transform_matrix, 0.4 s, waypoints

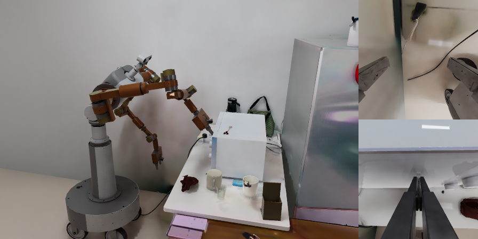R 821 -94 217, 64 1 -77, 1 -100 0, 0. L 298 469 -369, 10 2 -99, 2 -100 -2, 84. Base. Camera 1038 -1871 954, -22 91 -34, 97 23 0
right matrix: 0.772 0.007 0.636 0.821 0.003 -1.000 0.006 -0.094 0.636 -0.003 -0.772 0.217; gripper: 0.000
left matrix: 0.995 0.015 0.100 0.298 0.013 -1.000 0.021 0.469 0.101 -0.019 -0.995 -0.369; gripper: 0.084
base: 0.000 0.000 0.000

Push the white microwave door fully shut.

right matrix: 0.777 0.005 0.630 0.823 0.003 -1.000 0.003 -0.093 0.630 -0.001 -0.777 0.217
left matrix: 0.995 0.015 0.103 0.299 0.013 -1.000 0.020 0.469 0.103 -0.019 -0.994 -0.369
base: 0.000 0.000 -0.001
